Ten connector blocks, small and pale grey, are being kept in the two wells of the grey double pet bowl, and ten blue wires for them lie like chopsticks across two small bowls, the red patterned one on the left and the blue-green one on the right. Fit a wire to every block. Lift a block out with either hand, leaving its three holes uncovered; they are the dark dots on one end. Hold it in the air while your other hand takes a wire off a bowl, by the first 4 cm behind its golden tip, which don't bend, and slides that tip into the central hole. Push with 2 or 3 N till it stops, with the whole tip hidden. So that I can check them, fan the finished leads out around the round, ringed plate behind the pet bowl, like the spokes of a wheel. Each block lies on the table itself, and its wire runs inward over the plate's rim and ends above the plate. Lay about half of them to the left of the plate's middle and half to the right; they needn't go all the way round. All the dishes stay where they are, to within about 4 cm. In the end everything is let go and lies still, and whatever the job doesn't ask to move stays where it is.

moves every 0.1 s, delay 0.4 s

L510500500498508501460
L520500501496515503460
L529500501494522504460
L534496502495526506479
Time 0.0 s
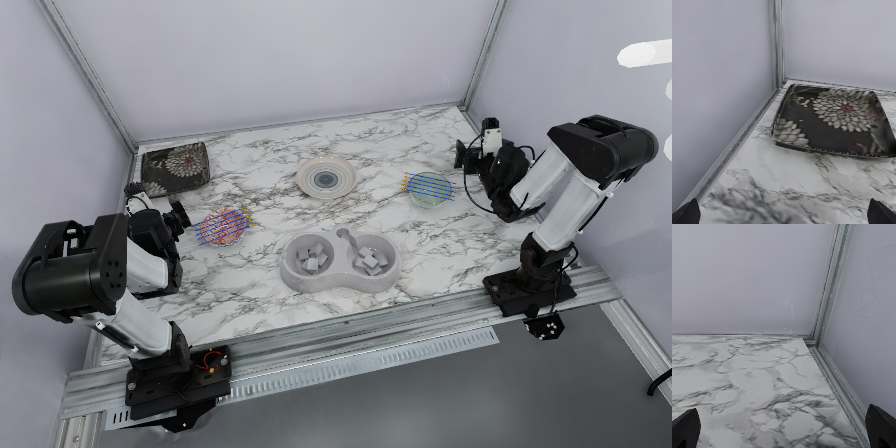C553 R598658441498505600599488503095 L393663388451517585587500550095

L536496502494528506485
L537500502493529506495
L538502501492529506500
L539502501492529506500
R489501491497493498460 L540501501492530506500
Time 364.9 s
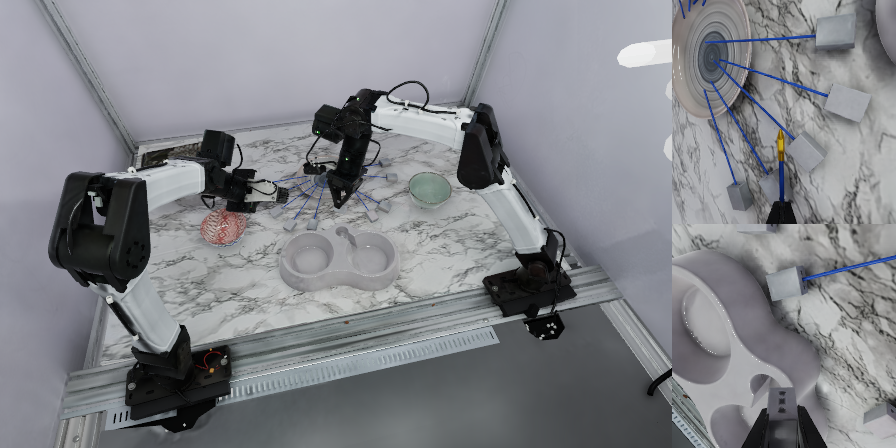C553 R505667391476593471544537582015 L461670402548576543482557420001

R498500501 L547500503505513498499
L540502495503512498499
L533503491502510498499
L528503492502509498499
L524503494502508498499
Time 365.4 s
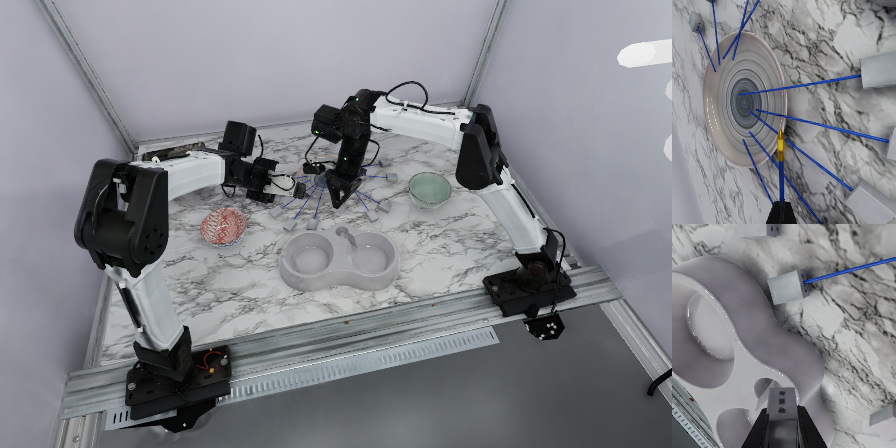C553 R504668391476592469546538580015 L475668407555572541471564429001

L521503495502507498499
L518503496502506498499
L517503497502506498499
L516503497502506498499
L515503497502506498499
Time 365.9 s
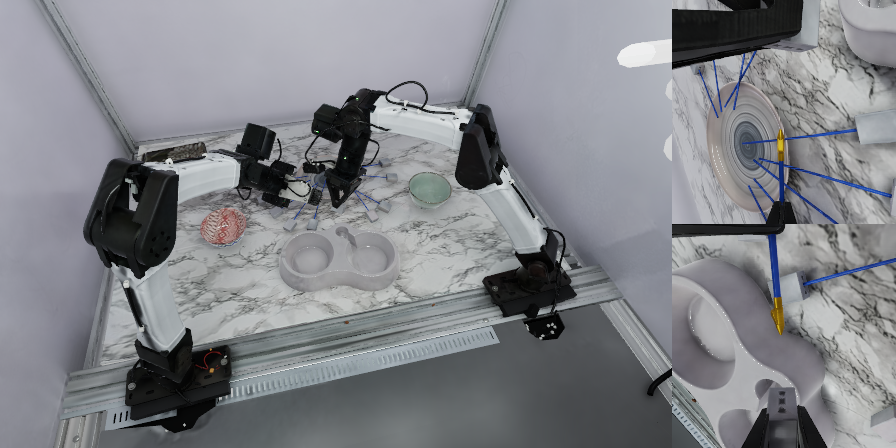C553 R504667391476592469546539580015 L483668402559572537465564431001

L515503497502505498499
L514503497502505498499
L512503499502504498499
L509503500502504498499
L507503502502503498499
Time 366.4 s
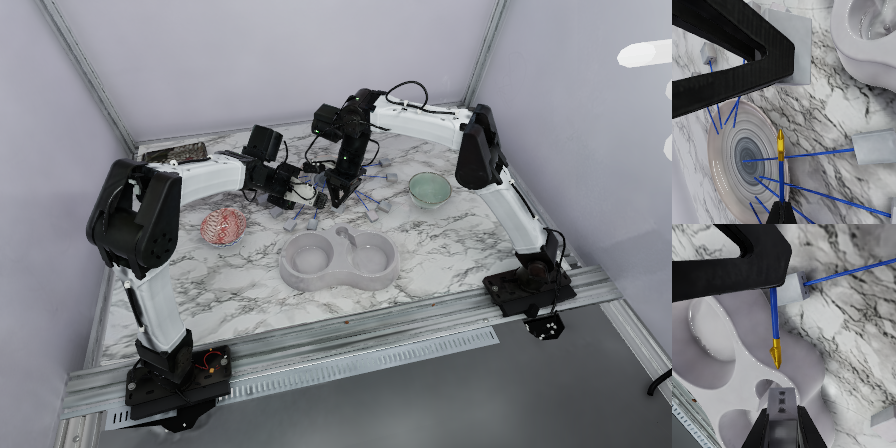C553 R504667391476592469546539580015 L487668400560572535462564433001

L507503502502503498499
L507503502502503498499
L507503502502503498499
L506503501502503499499
L505505500
L502506499
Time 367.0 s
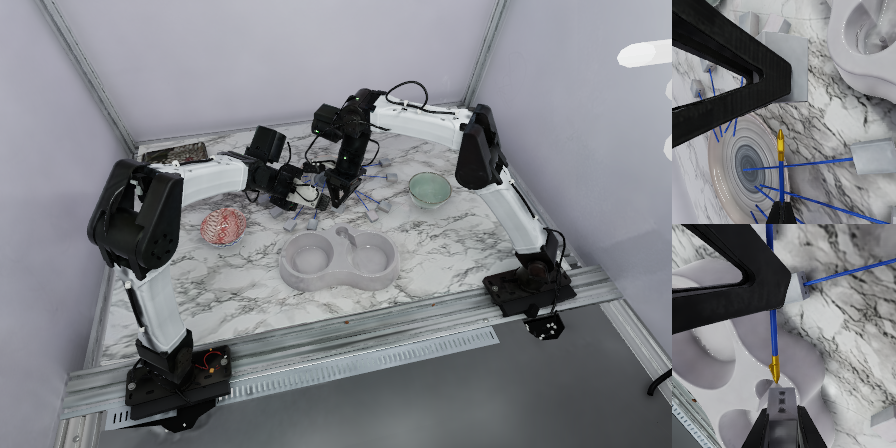C553 R504667391476592469546539580015 L488668400561572534462564433001

L500506499
L499504499
L499502499
L498502499
L498502499
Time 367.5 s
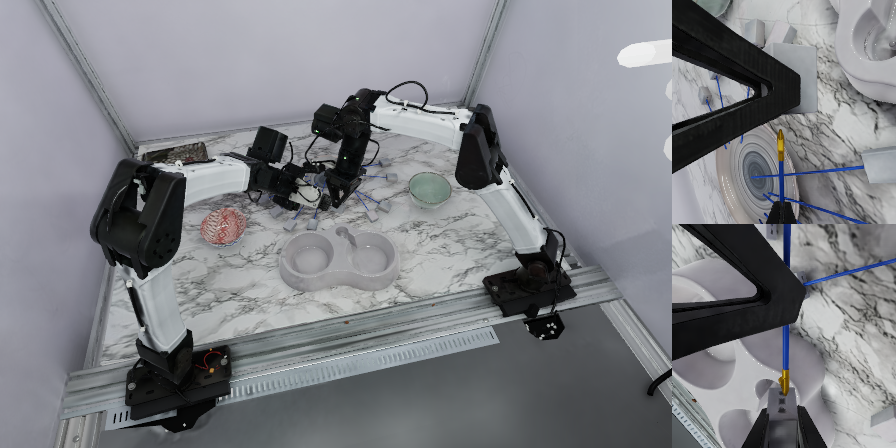C553 R504667391476592469546539580015 L490668400563570534461566436001

L498502499
L498502499
L498502499
L498502499
L499502499
L499502499
L499502499
L499502499
L499502499
L499502499
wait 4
L501501498
L503501496499501500499
L503501497
L503500498
L503499498
L503499499
L503499499
L503499499
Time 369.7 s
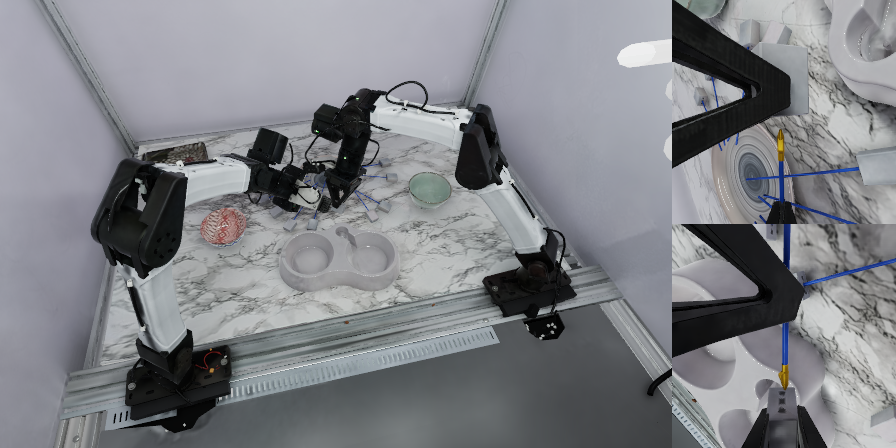C553 R504667391476592469546539580015 L490669399562571533460565436001

L502498499
L502498499
L503498499
L505498497
L505498498
L503498499
L500498501
L500498501
L500498501
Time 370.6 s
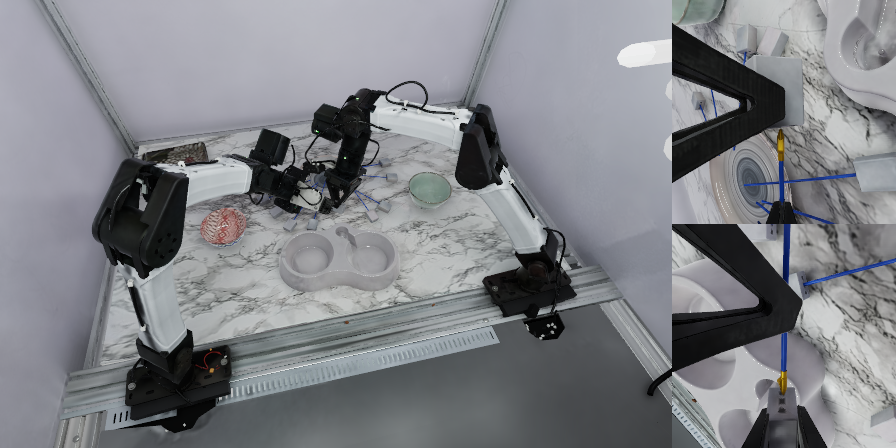C553 R504667391476592469546539580015 L491670398563571532459565436001

L500498501
L500498501
L500498501
L500498501
L500498501
L500498501
L500498501
L500498501
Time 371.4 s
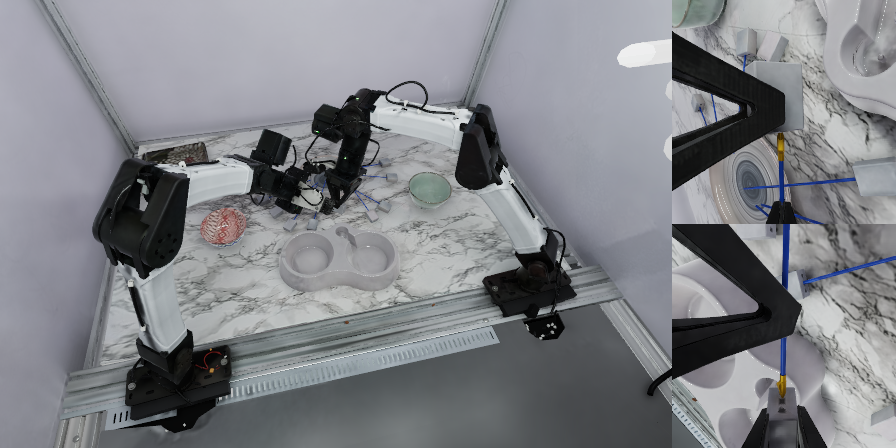C553 R504667391476592469547539580015 L491670398563571532460565435001

L500497501
L500497501
L500497501
L500497501
L500497501
L500497501
L500498501
L500497501
L500498501
L500498500
L500498500
L500498500
L498498502
L496498503
L496498503
L497497503
L499497502
L499497502
L499497502
L499497502
L499497502
L499497502
L499497502
L500497501
L503498499
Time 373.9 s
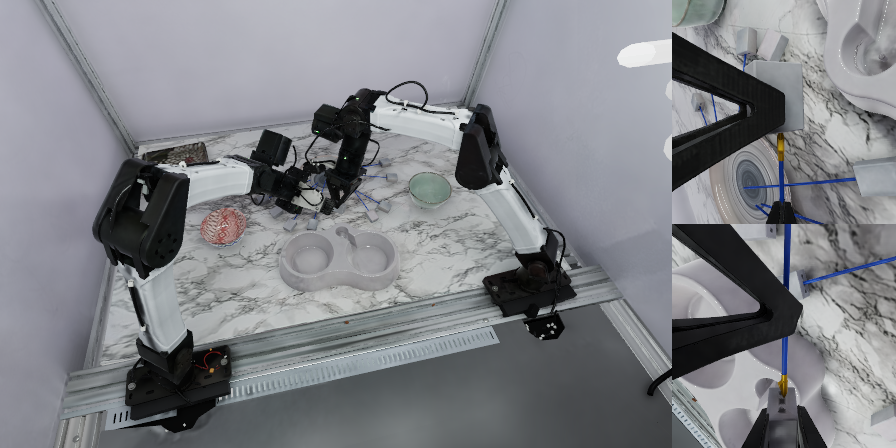C553 R504667391476592469546539580015 L491670398563571532459565436001

L506499497500501499499
L506500496
L506500496
L505500497
L504500497
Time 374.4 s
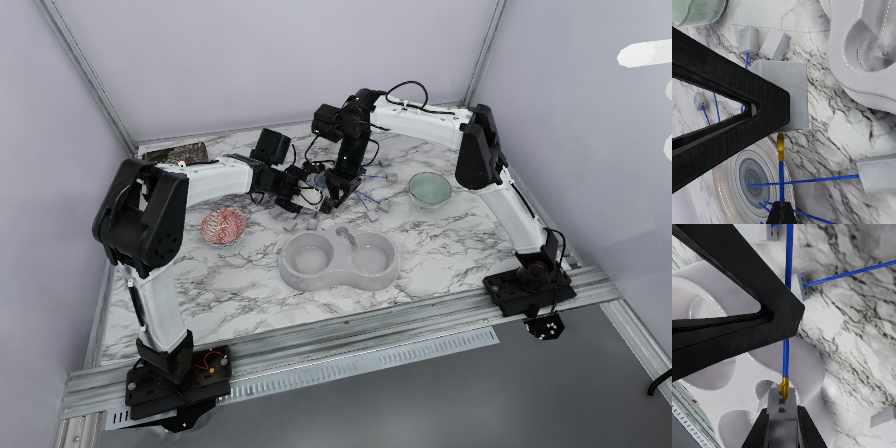C553 R504667391476592469546539580015 L492669399563571532459565436001

L503500497
L503500498
L503500498
L503500498
L502500498
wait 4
L503501498500501500499
L506501496500502500499
L508501495
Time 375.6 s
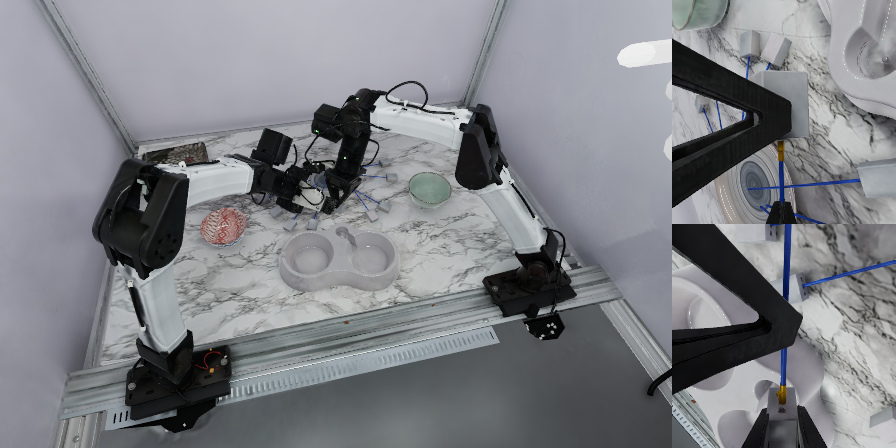C553 R504667391476592470546539580015 L492669398563571532459566436001

L508501495500503500499
L509501495500503501499
L510501494500504501499
R498500502 L509501495500503500499
R498500502 L507500496
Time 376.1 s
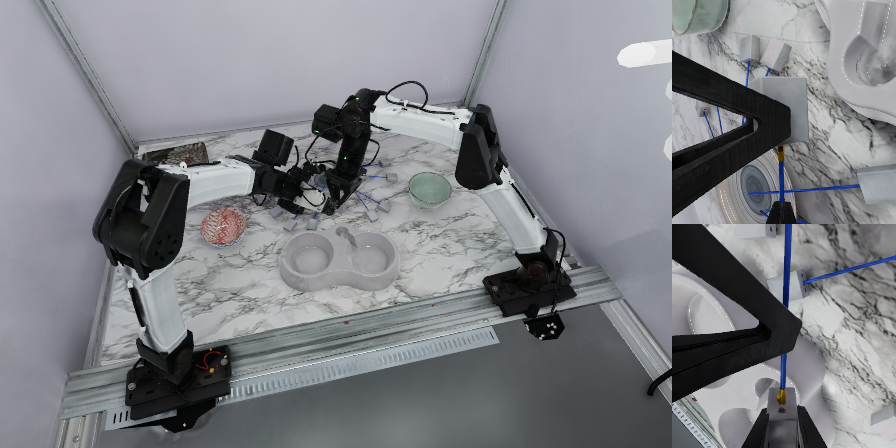C553 R505667390477592469547539579015 L493669398564570532459566437001

R498500502 L504501498
R498500502 L502501499
R498500502 L502501499
R498500502 L502501499
R498500502 L502501499
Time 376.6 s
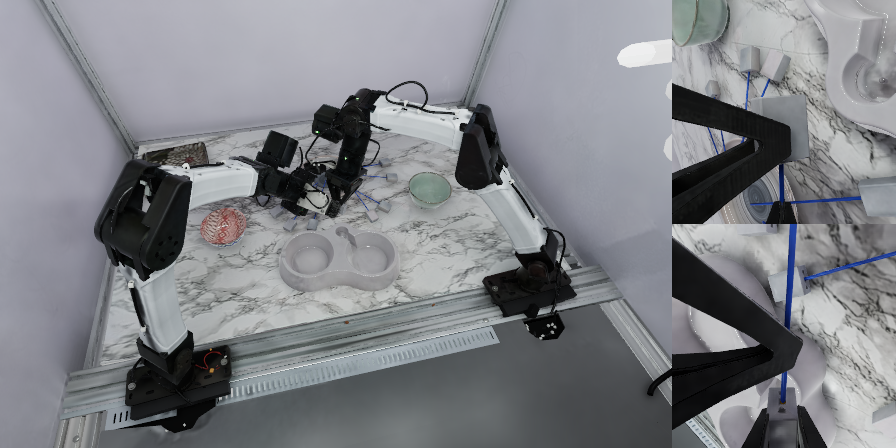C553 R505667390477592468547539579015 L495669396564570531458566438001

R499500502 L502501499
L502501499
L502501499
L502501499
L502501499
L502501499
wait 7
L499501501499500500515
L498501502499500500515
L498501502499500500519
R505500496498500498490 L492504505499498502507
R505501496498500498490 L492503506500498502505
R504500495 L493502507
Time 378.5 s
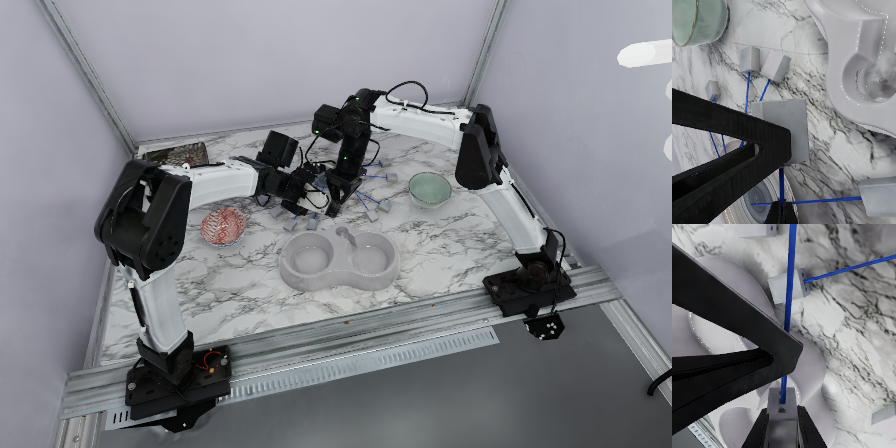C553 R503667392474592471546538580015 L497668396566569530457567439015

R504500496 L493502507
R503499496 L493502508501497501500
R503499496 L493502507501497501500
R503499496 L493502507501497501500
R503499496 L489497505
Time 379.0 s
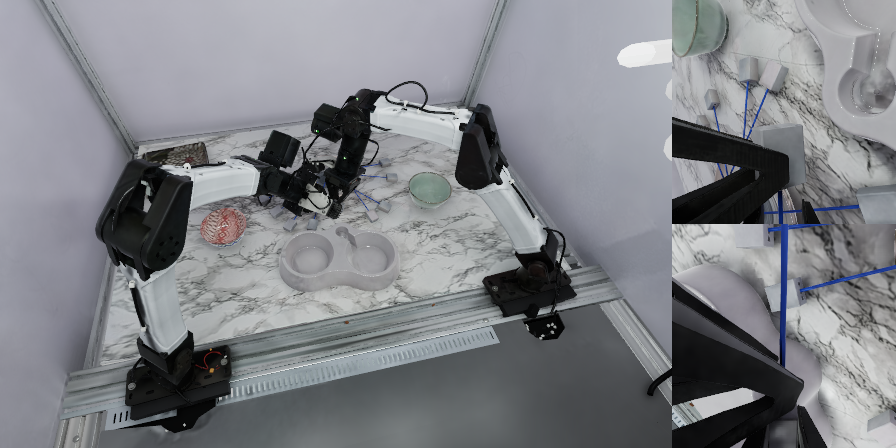C553 R504668392475592470546538580015 L497668395565570528456565438022

R502499496 L484493503
R501499497 L476487502
R501498497 L470481499
R501498498 L469477493497494500500
R501498498 L471473488495489498500
R500498498 L476477482491484497500
R500498499 L477486477487480496500
R499498499 L475499473483477497500
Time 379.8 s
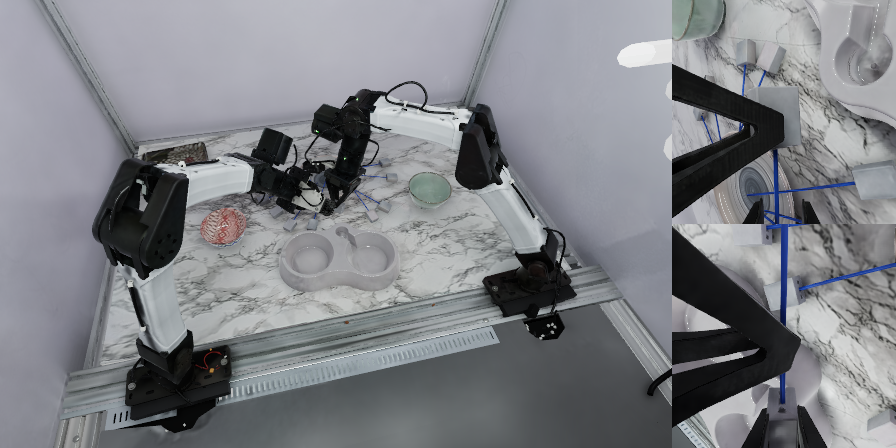C553 R504668391476592470546538580015 L490667397563571530458565437022

R499498500 L472507472480475499500
R499498500 L470507474480473499500
L470505474480472499500
R499498501 L470504474481472499500
R499498501 L469504474481472499500
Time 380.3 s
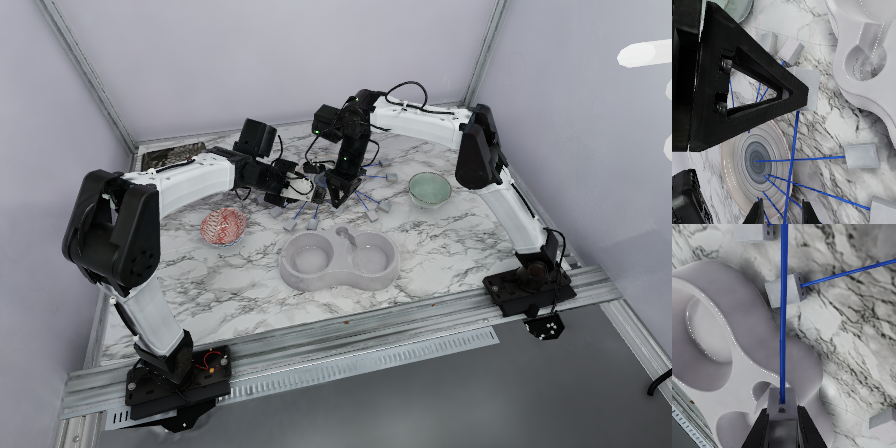C553 R504668391476592469547539580015 L485659393562570535473561426022

R510502510504498501490 L470506474481472499500
R521505520508496501490 L470508474481472499500
R522506521509495501490 L474509478484477500500
R525503532514493503490 L475509480485479501500
R524502539517492505490 L475509481486481501500
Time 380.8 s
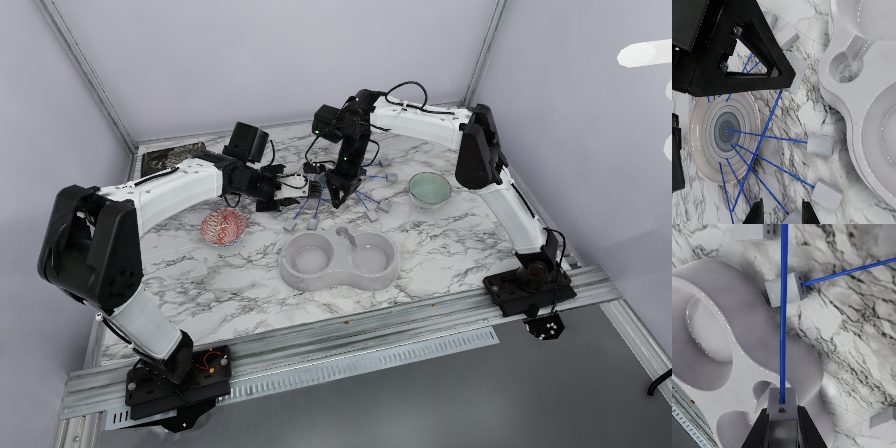C553 R504668391476592469547539579015 L479657386556574537496547412022

R529506541519490504490 L475509479486480501500
R531507543520490504490 L475507478486480501500
R532508545521489503490 L475507477486480501500
R531508545521488503490 L475507478486480501500
R530508545521488503490 L474508478486479501500
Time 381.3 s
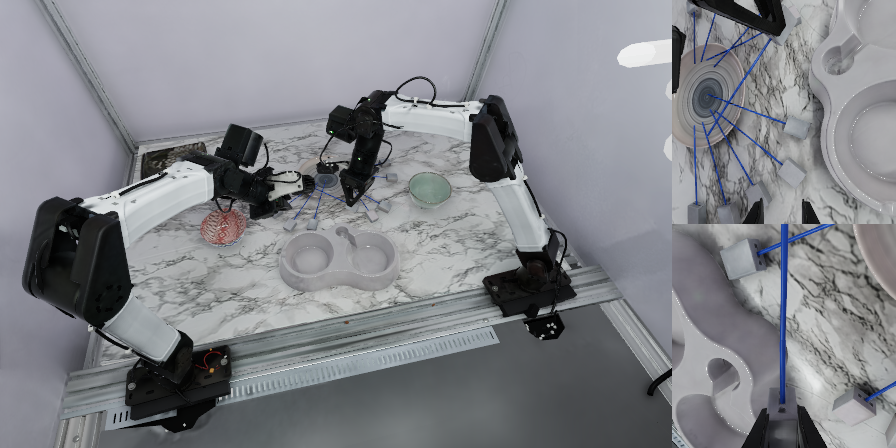C553 R516672397480594474543533584015 L475656382550578537516534407022

R531508545521488503490 L474509478486479501500
R531508544521488502490 L475509477486480501500
R521505535518491502490 L478510480489484502500
R516508532517491502490 L479510480489484502500
R513511528516492502490 L479510481489485502500
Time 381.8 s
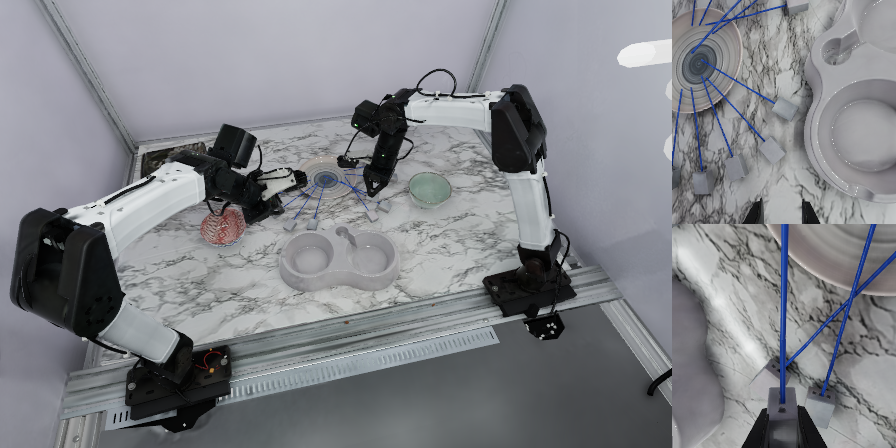C553 R530676409480597487534520592015 L471655378545581536534522408022

R514514527515492501490 L479509481489485502500
R514512527514494501490 L479509482490486502500
R510508526513494501490 L481508483491487502500
R505506521511496501490 L482508484492488502500
R502505516508497500490 L482508484492488502500
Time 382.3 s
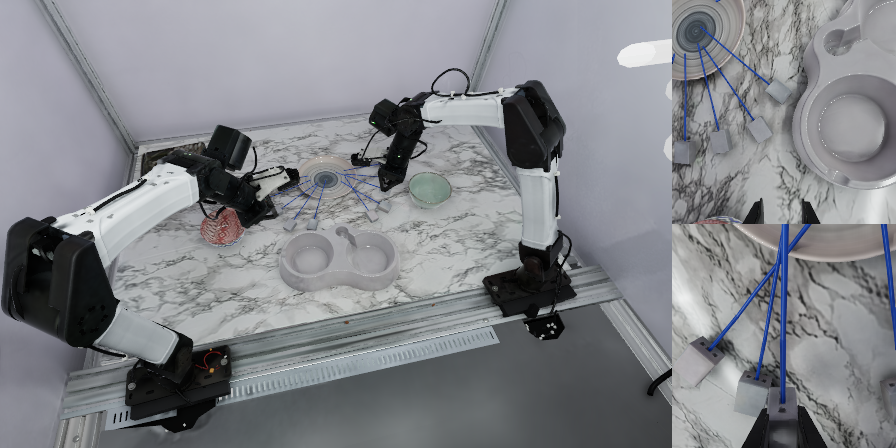C553 R539681416479598497526508596015 L468654375542584534547513412022

R501506513506498499490 L481508484492488503500
R502509511505498498490 L481508484492488503500
R503512510504499497490 L481507483492488503500
R503515510503499497490 L482507484492488502500
R503514509503499497490 L483507486494490503500
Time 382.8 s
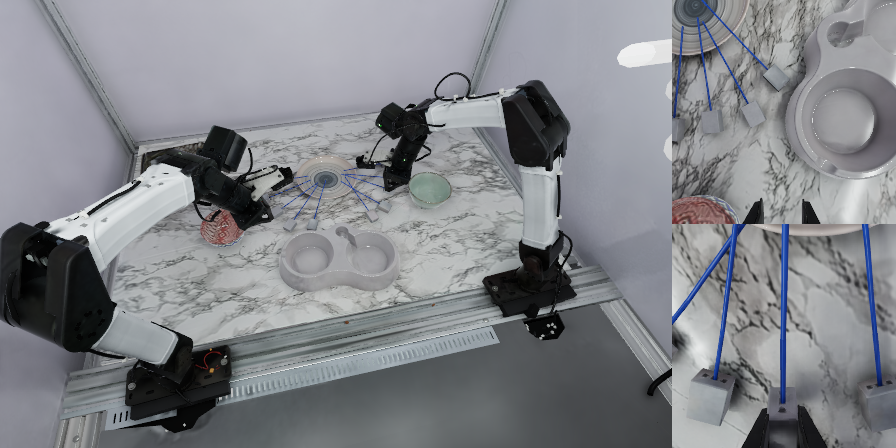C553 R541684420478598502522503598015 L465654372540586533555506417022

R503514508502499497490 L485507488495492503500
R503514508502499497490 L487507489496494503500
R504514508502500497490 L488507490496495503500
R504513508502500497490 L488507490497495503500
R503513508502500497490 L488507490497496503500
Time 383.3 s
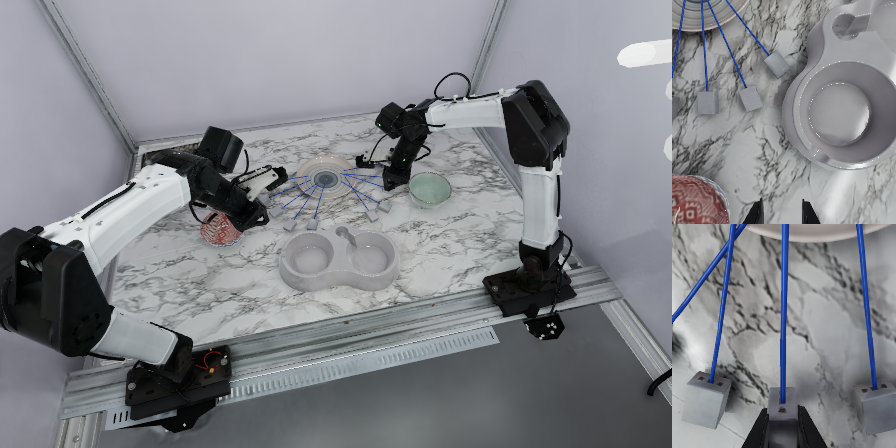C553 R540684421478597503521502598015 L463654370538587531561502421022

R503512507502500497490 L490507491498496503500
R503508506 L493506494498498503500
R501502504 L496505497
R501499502 L499503499
hold
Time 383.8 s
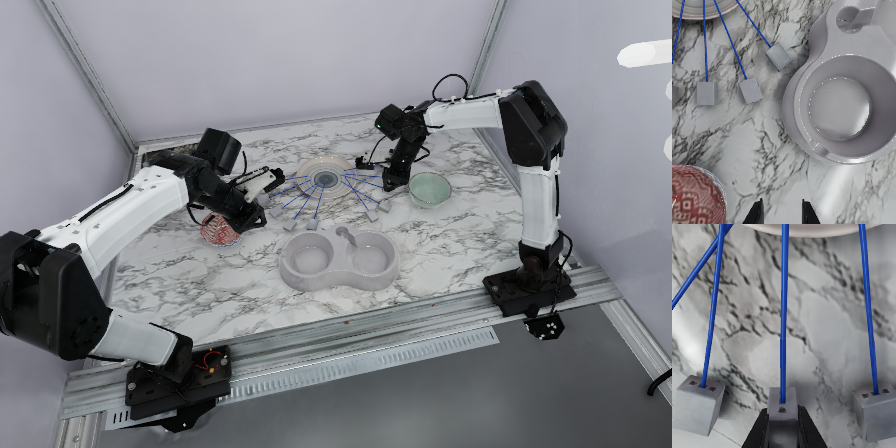C553 R541687422480598503521501598015 L461655369536588531564501423022

hold
hold
hold
hold
hold
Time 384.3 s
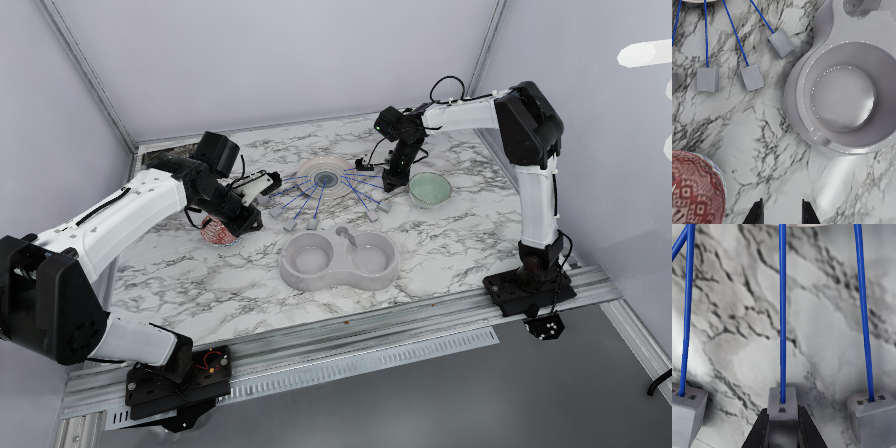C553 R541688423480598504521500598015 L460655368534589531565502424022

hold
R500499499500500500522
R501499499500500500522
R500499499500500500520
hold
hold
R500498500
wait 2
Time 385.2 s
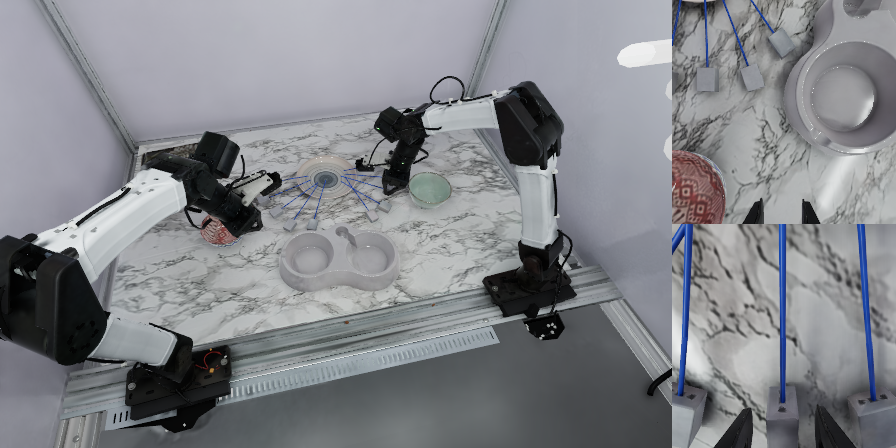C553 R541688423481598504521500598036 L460655368534589531565502424022

R500483500503500503500
R499468500506500505500
R502455498507500507500
R503445497508500507500
R516449484504500504500
R529458472
R537470464497500498500
R536477466497500497500
R529483473497500497500
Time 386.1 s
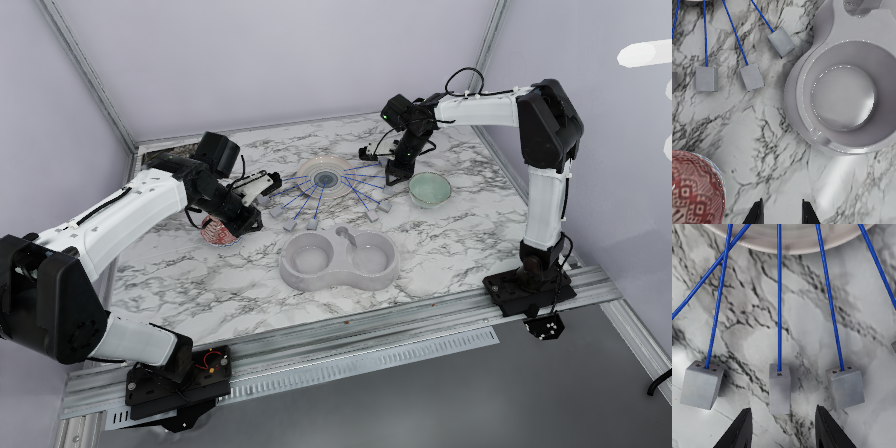C553 R542674422473596513521493597036 L460656368533589530565501424022

R522490478497499497500
R519494482497499497500
R516495485497499498500
R514495487
R511494489
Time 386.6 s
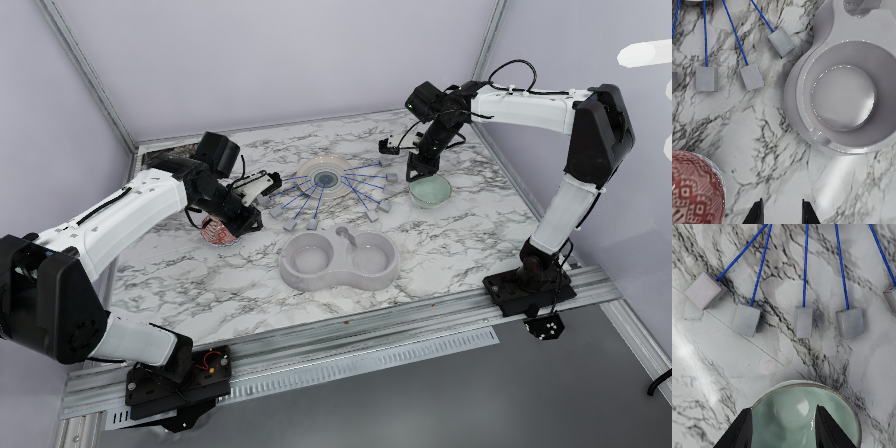C553 R553663411474596512522494597036 L460656368533589530565501424022

R509495490
R508496491
R508497491
R508497491
R507497493
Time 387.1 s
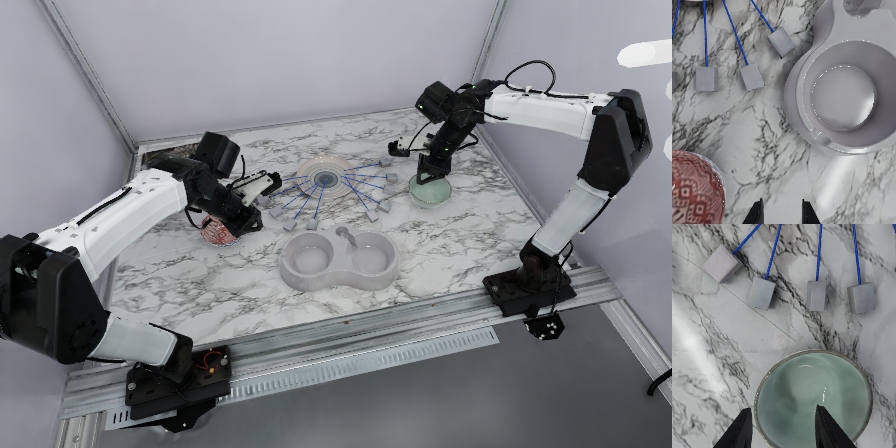C553 R558661407475596511521495598036 L460656368533589530565501424022

R504498495
R502500497
R501501497
R501501497
R501501497
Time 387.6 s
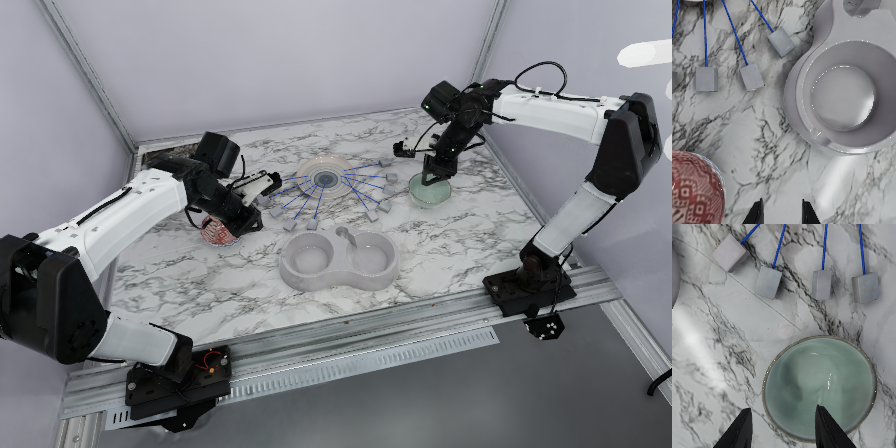C553 R560659405476596511521495598036 L460656368534589530565501424022

R501501497
R500501498
hold
hold
hold
hold
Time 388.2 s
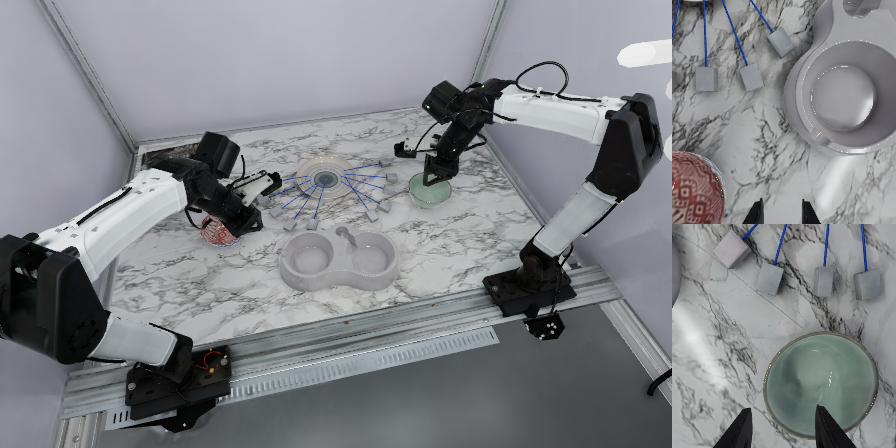C553 R560660405476597510521495598036 L460656368534589530565501424022

hold
hold
hold
hold
hold
hold
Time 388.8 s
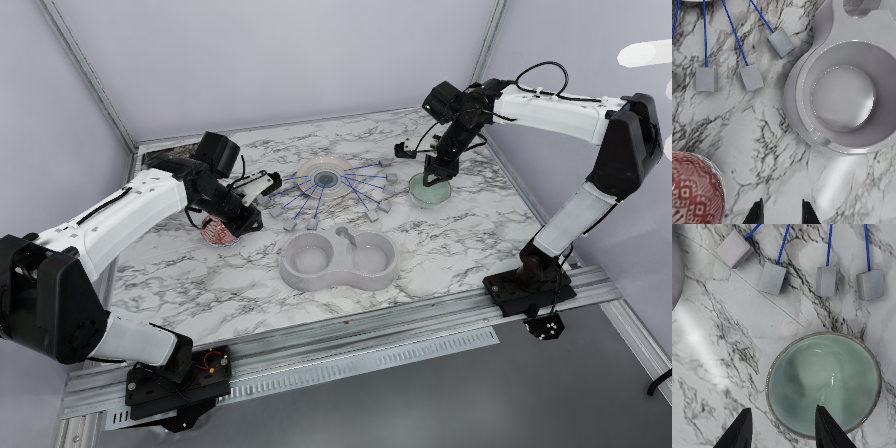C553 R560659404476597509521496598036 L460656368534589530565501424022

hold
hold
hold
hold
hold
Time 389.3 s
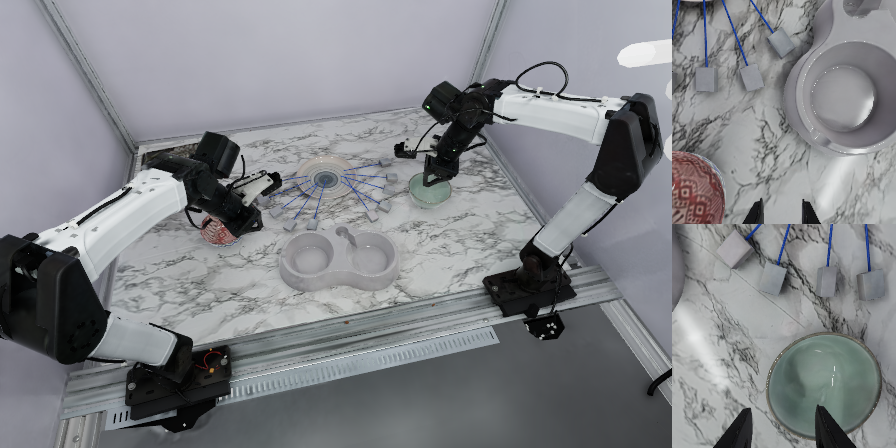C553 R560659404476597509521496598036 L460656368534589530565501424022

done
